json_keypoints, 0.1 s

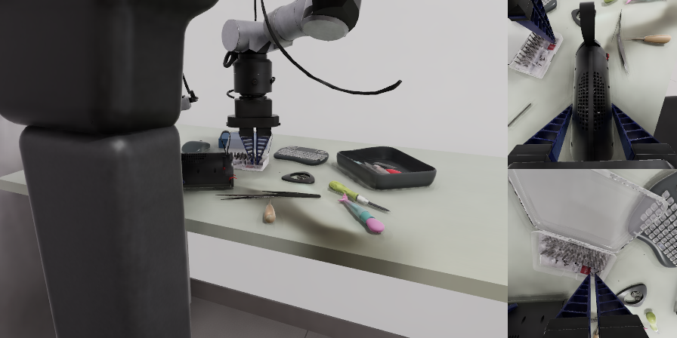R 374 -54 23, 0 0 -100, 49 -87 0, 10. L 208 41 28, 30 -54 -79, -88 -48 -1, 73. Camera -441 -407 300, 87 38 -32, 40 -92 0
{"right": {"points": [373.2, -54.3, 142.6, 366.4, -41.2, 22.6, 381.0, -67.4, 22.7]}, "left": {"points": [171.7, 105.4, 122.8, 166.9, 18.7, 27.8, 248.6, 63.4, 28.6]}}

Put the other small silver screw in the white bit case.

{"right": {"points": [373.4, -55.0, 158.4, 366.8, -42.5, 38.3, 380.8, -67.9, 38.4]}, "left": {"points": [171.9, 105.6, 122.9, 184.8, 28.6, 28.0, 231.2, 54.0, 28.5]}}
